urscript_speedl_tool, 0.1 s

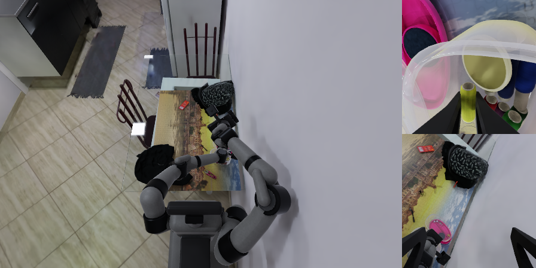R 103 868 594, 1 60 80, 80 -49 35, 89. L 135 1328 615, 2 96 26, -26 26 -93, 14. Camera 1352, 0 86 51, 100 0 0

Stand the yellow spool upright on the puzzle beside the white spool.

speedl(in_tool([0.000, 0.000, 0.000, 0.00, 0.00, 0.00]), a=5) # right
rq_move(3) # right
speedl(in_tool([-0.009, -0.026, -0.109, 0.00, 0.00, 0.00]), a=5) # left
rq_move(223) # left
